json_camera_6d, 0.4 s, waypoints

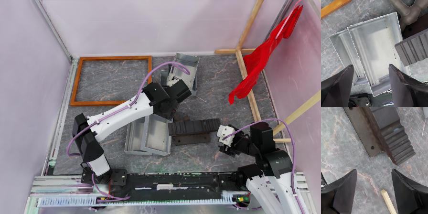R 255 135 865, -62 -14 77, 37 -92 13, 56. L 3 16 882, 3 -4 100, 90 44 -1, 54. Camera 998, -2 -48 -88
{"right": {"position": [0.255, 0.135, 0.865], "rotation": [-0.687, -0.370, -0.625, 0.373, -0.918, 0.133], "gripper": 0.056}, "left": {"position": [0.003, 0.016, 0.882], "rotation": [0.439, -0.898, -0.046, 0.898, 0.439, -0.010], "gripper": 0.054}}

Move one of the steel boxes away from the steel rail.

{"right": {"position": [0.255, 0.135, 0.866], "rotation": [-0.692, -0.378, -0.615, 0.379, -0.915, 0.136], "gripper": 0.055}, "left": {"position": [-0.031, 0.084, 0.942], "rotation": [0.319, -0.947, -0.027, 0.904, 0.296, 0.308], "gripper": 0.055}}
